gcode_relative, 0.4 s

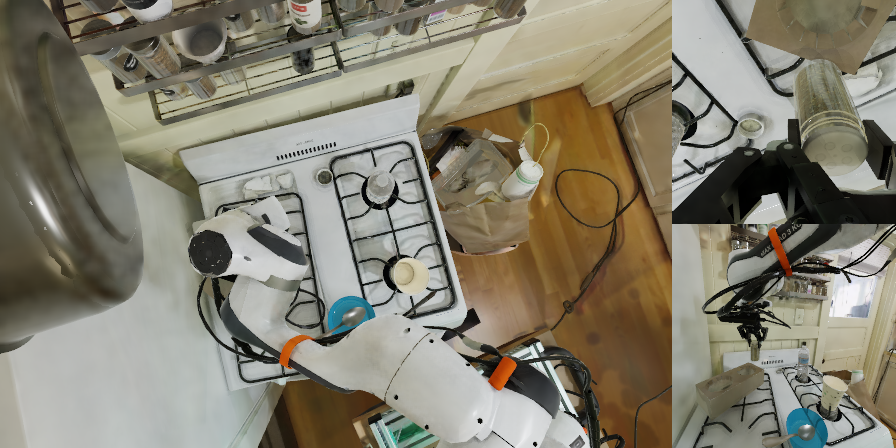R 653 264 243, 21 -18 -96, 68 74 1, 43. Camera 474 177 1232, 10 -5 -99, -42 -91 0

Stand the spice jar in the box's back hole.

G91 G1 X-22.3 Y30.5 Z-11.7 A0.0 B0.0 C0.0 S2.8
